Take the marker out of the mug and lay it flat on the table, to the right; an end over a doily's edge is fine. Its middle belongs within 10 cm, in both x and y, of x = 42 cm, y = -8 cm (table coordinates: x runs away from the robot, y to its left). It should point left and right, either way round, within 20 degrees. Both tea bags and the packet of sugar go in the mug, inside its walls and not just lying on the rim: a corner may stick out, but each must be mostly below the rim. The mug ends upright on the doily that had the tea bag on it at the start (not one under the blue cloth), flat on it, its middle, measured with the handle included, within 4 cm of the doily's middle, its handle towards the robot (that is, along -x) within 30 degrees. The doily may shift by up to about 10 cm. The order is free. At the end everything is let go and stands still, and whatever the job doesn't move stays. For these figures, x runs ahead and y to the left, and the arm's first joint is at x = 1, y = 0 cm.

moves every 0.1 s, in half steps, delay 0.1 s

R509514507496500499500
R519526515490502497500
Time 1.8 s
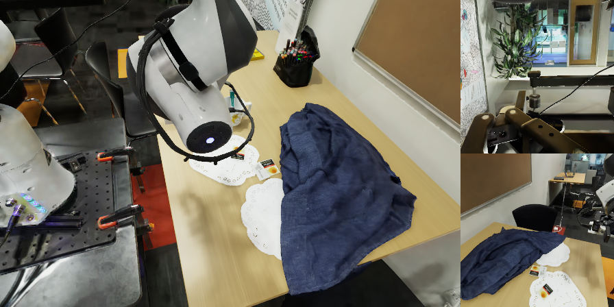C547 R478569399474507596403497475088e418473334

R534548527481504495500
R549562539477504494500
R556564545475504493500
R564568548474504494500
R567570548474506494500
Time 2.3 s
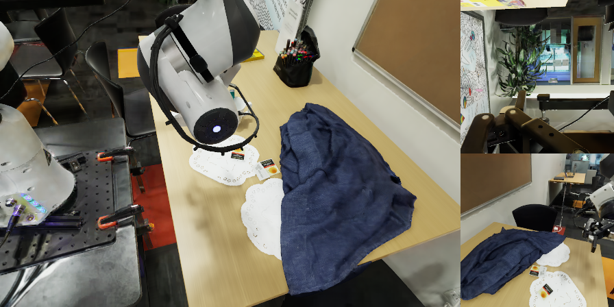C547 R483578403477520595403498477088e420474335

R568572549472506493500
R556556539479506494500
R556556539478506495500
R560560540477506494500
R566566545472508493500
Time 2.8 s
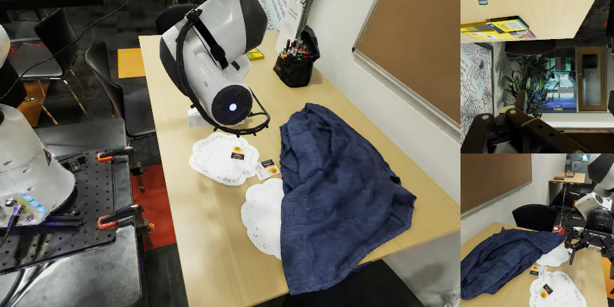C547 R491590410480536591402498479088e426476339

R556552542478506495500
R556554545478506495500
R561558546478508495500
R567566551475508493500
R555552544481506495500
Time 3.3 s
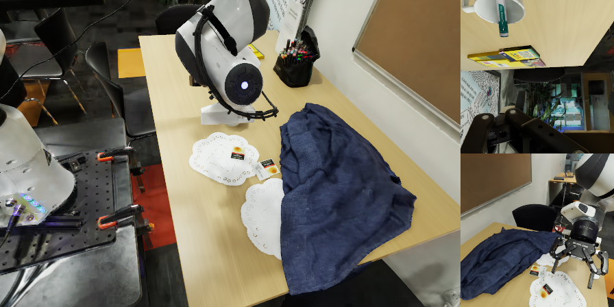C547 R500601416484551585402499482088e432478343

R554552548484506495483
R560556550484506495483
R566562555479508494485
R557552548484506495500
R554550551484506495488
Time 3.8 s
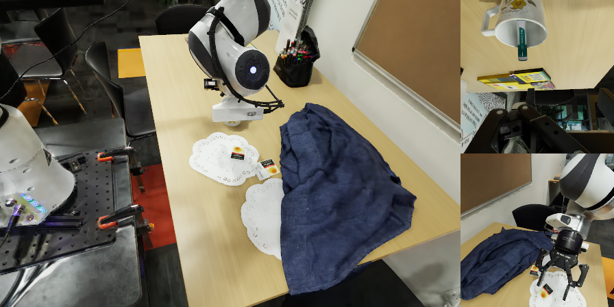C547 R507611424488561578401500484070e439483349

R552546547484506495488
R550544543484506495490
R546540539485504496500
R541534532487504497500
R533524523490502497500
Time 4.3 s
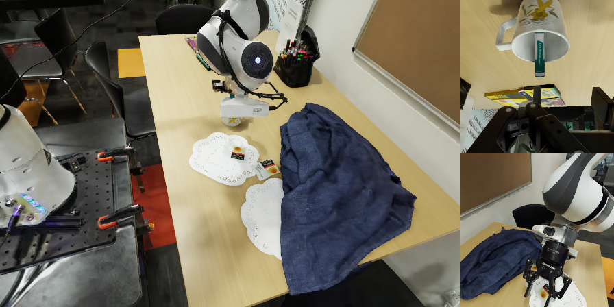C547 R514619431491568573401501487058e445488354

R531520519491502498494
R528516517491502498494
R526516516492502497495
R526516516492502497500
R523516516492502497500
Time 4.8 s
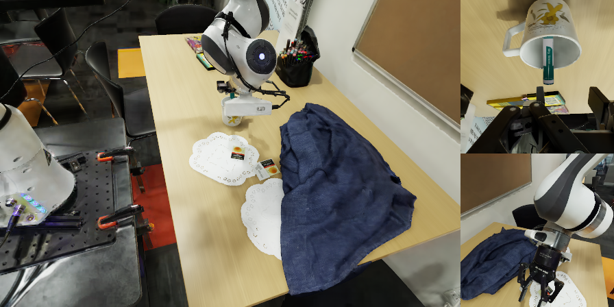C547 R517622434492571570401501487052e448491357

R524516514491504498500
R523514513492504497500
R518510509494502498500
R516506505
R516504502
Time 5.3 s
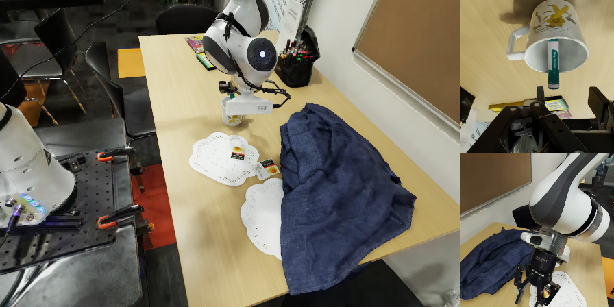C547 R518624436492573568401501488052e449493359

R514502501
R514502501
R512502502
R507502501
R504502501
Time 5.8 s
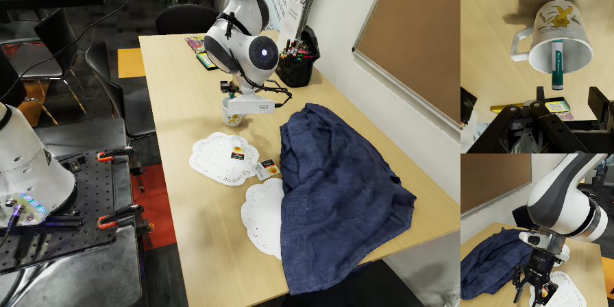C547 R520624437493574567401502488052e449493359

hold
hold
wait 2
R495510516504500498500
R491520534508498499500
R487534558517498498500
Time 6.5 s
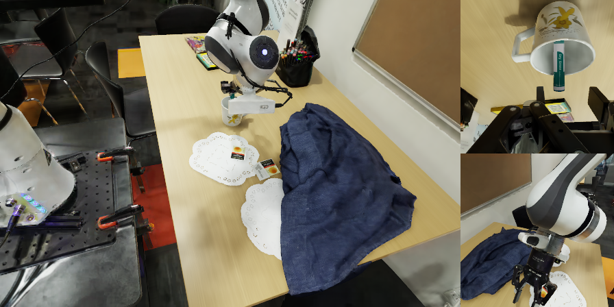C547 R520625437493574567401502488052e450494360

R487542571522498497500
R491544572522498497500
R496540563518498497500
R503530554515500497500
R507520546514500496500
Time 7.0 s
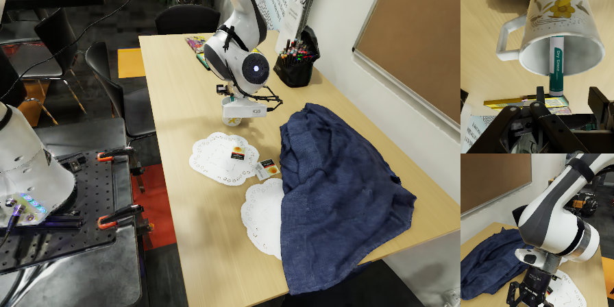C547 R516633448491568573401502487052e455500363

R507512536511500496500
R506508531509500495500
R506506528507502495500
R504506527507502495500
R503506525505502497500
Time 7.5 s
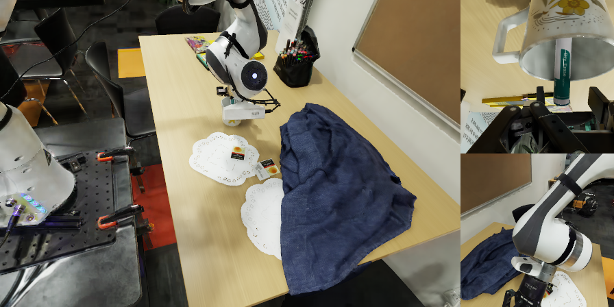C547 R516636453491565575401503486052e458505365

R503508525505502497500
R503506522505502497500
R503504518505502497500
R503500515505500497500
R504496511504500495460
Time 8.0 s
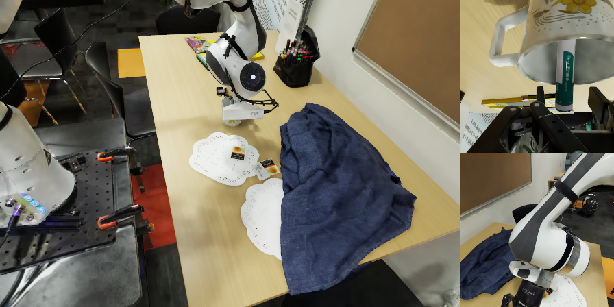C547 R516639455491565575401502486052e458507367

R504494511504500495460
R503492510504500495460
R501494508505500497461
R501494506504502498471
R500496503504502498481
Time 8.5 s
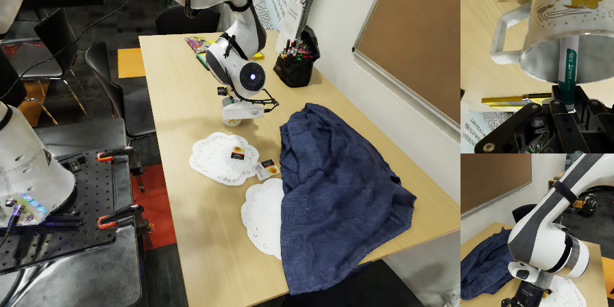C547 R516638456492565576401504486019e459507367

R502496501503500500481
R500498500503500500481
hold
hold
hold
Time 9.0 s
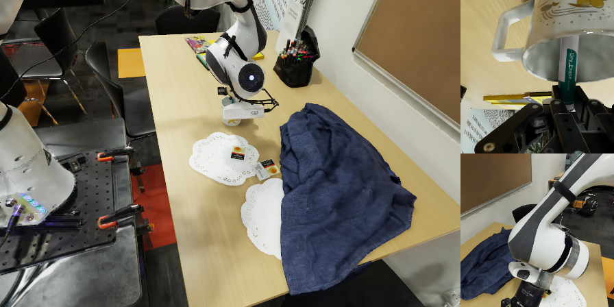C547 R517638457493564577401505487019e459507367

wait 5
R497480500
R498460503
R497422508
R495388509
R489364507
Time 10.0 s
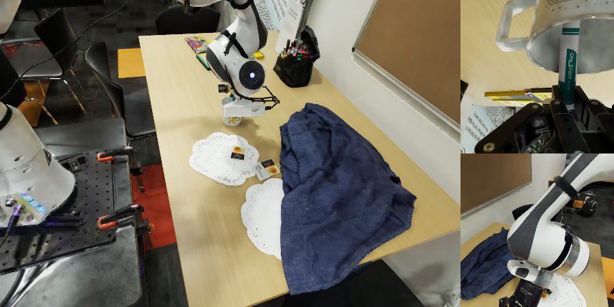C547 R518634458494563577401506487019e458505366

R480354502
R469366475492496504490
R460384448489496504490
R453424417485496503490
R452458396483496505490
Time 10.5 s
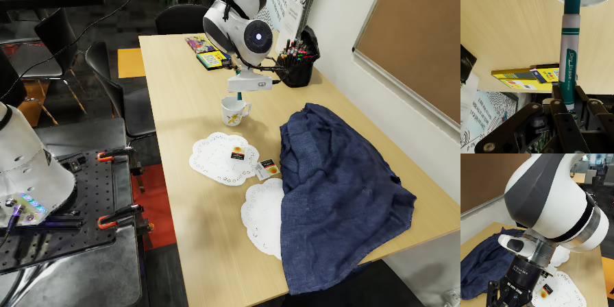C547 R519611458495564577401508487019e448494362

R451480385483496505490
R458490405487496507490
R461494408486496504490
R461498408486496504490
R460500399485496503490
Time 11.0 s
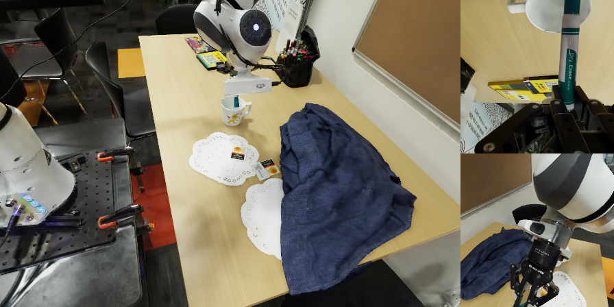C547 R515610442495570571401508485019e441486356

R463496417489496504490
R465502416483496502490
R464512413479494501490
R463520405473492499490
R473514422477496500490
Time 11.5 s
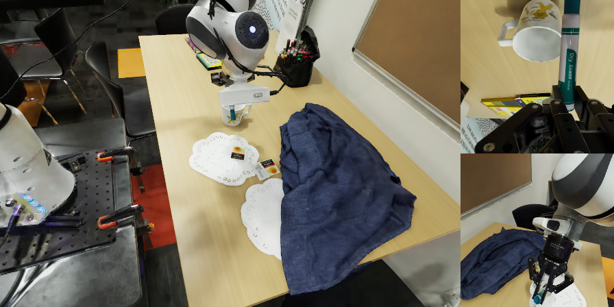C547 R511614428493576564402507482019e437483353

R475520422476498499490
R477528420473498496490
R476538412470498496490
R480528428475500496490
R480528428475500496490
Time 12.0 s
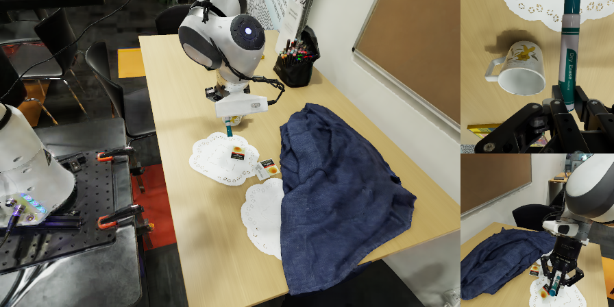C547 R508621414492585553403506477019e436482352

R481532424474500494490
R479538414469498494490
R482528432474500494490
R482530432474500494490
R483534428474498494490
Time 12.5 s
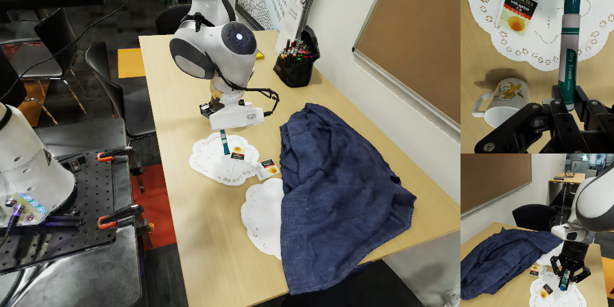C547 R505629401494591540404505474019e436482352

R482542417469498494490
R487534433475500496490
R487538433474500494490
R488542429474498494490
R488548419469498494490
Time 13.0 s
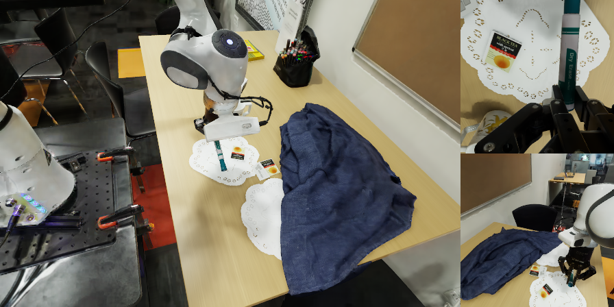C547 R502636389495596527405504470019e437483353

R488540434477500494490
R489540433475500493490
R489542430473498492490
R489546420471498492490
R491536437475500493490
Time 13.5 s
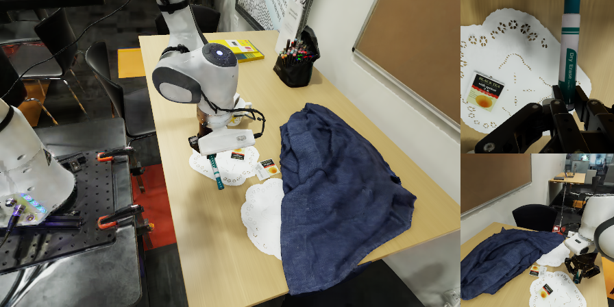C547 R499644376497599513406502467019e440485356

R493540441475500493490
R497540446478500493490
R497538452478500493490
R500542462485500493490
R503540474489500494490
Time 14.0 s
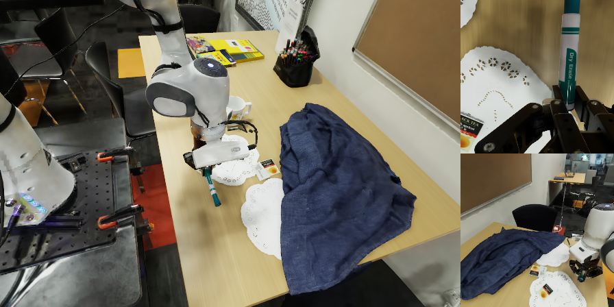C547 R497652366499600500406499465019e443489361

R505536484494502495490
R507526491495502496490
R511522496
R516518500
R517518501
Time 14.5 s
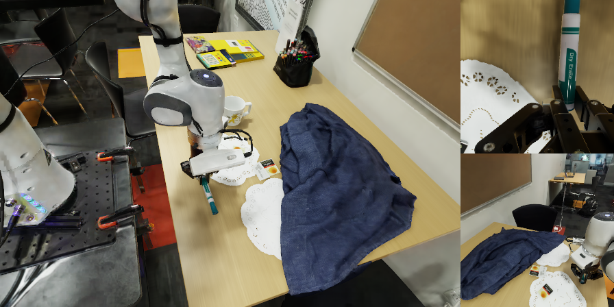C547 R495658363499600496407498464019e447494363

R517520501
R516520500
R516518500
R516512500501504496518
R516508500501502496518
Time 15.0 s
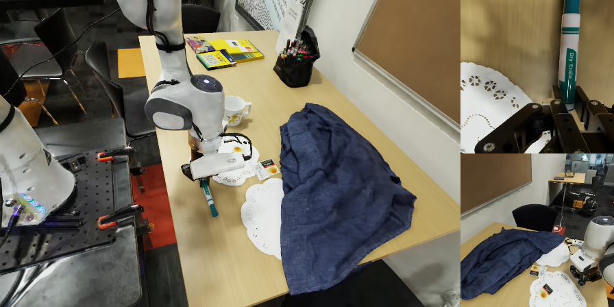C547 R496662363499600496407498464019e450496364

R514504501501502496518
R513502500501502496511
R513500500
R513500500
R511500499
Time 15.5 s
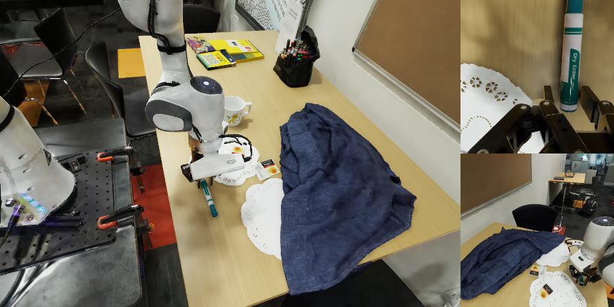C547 R496662363500600497406499465036e451497363

R508500499
hold
hold
hold
hold
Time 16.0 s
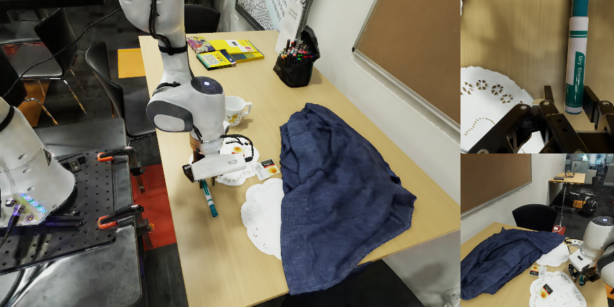C547 R498662363501600497406500465036e451497363

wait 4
R497478500
R499456502
R524428511500498500506
R545406520500498500506
R561420533503496502514
R570444540503498502509
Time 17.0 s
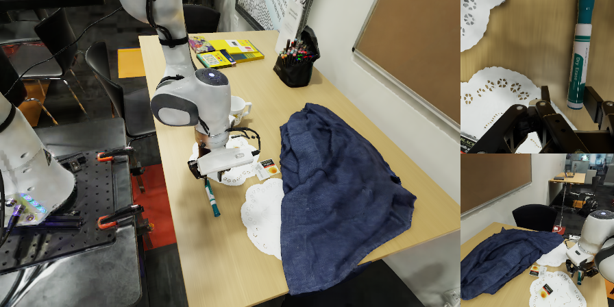C547 R504655364504600496407502464043e448494364

R574472536502498504508
R557490522499500507500
R561502520498498506500
R568508524499498504500
R580510525499496504500
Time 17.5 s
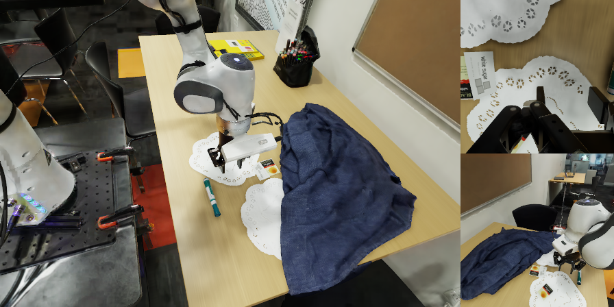C547 R517650370505600500408505461052e447494365

R566510519499496504500
R566508517499494504500
R562508516499492504500
R559506519501492506500
R553506517501492506500
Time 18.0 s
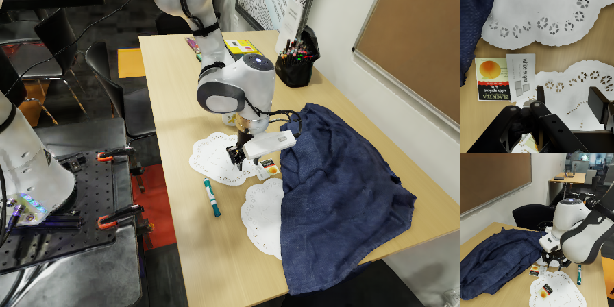C547 R530651375507600501409507459052e452499367

R544504515501494506500
R528504510501494506500
R521504509501496506500
R517502508501496506500
R514500508499496504500
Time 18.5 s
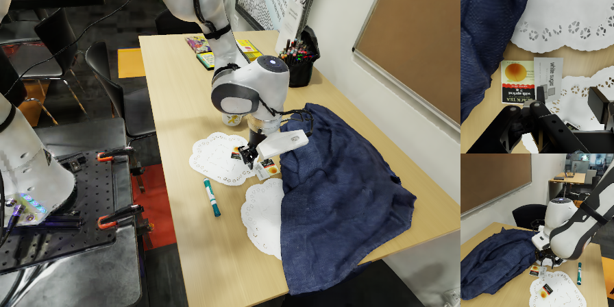C547 R538651377508600503410508457052e455503367

R514500508498496506500
R514500508499496507500
R514500508499494507500
R512498504498496506500
R506498502498496506500
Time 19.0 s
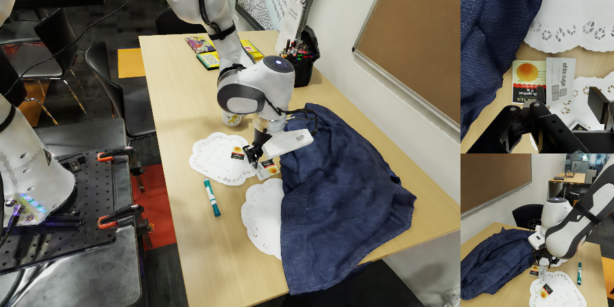C547 R542652379508600504411509456052e456505367

R499498502498496506500
R496498499498498506500
R494498498498498506500
R494498498498498506500
R496496499
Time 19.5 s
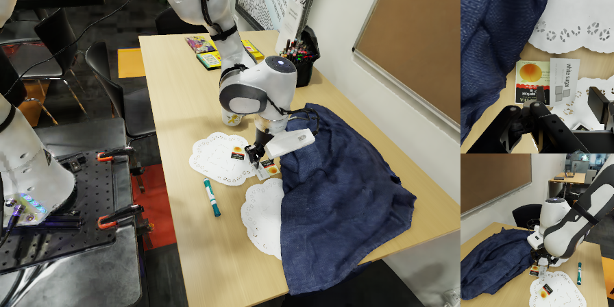C547 R543652379507600504411508455052e457505367

R498496499
hold
hold
hold
hold
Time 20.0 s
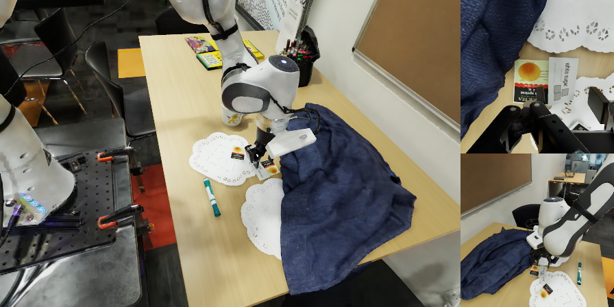C547 R542652379505600503411506454052e457505367

hold
R496516502500502500500
R495530506499504502500
R493540509499506502500
R496536512
